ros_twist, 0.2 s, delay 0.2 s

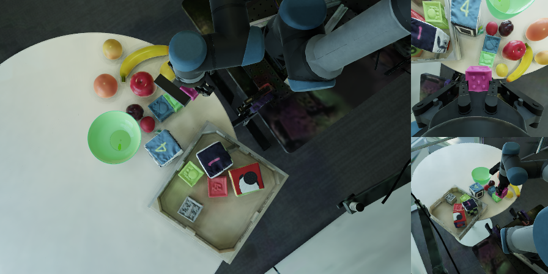R 340 -21 146, -1 0 -100, 27 -96 0, 42. Camera 461 208 1200, -6 -9 -99, -81 58 0

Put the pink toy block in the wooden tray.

twist: {linear: {x: 0.161, y: 0.236, z: 0.008}, angular: {x: 0.00, y: 0.00, z: 0.69}}
gripper: {position: 0.002}
